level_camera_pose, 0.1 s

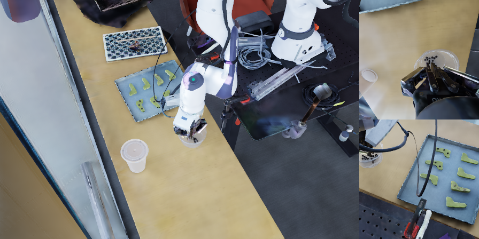R 42 1217 776, 0 100 0, 95 -1 31, 11. Camera 1241, 0 82 58, 100 0 0
R511804444500600500595499531011

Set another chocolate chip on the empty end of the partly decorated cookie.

R511806444501600500595499531012
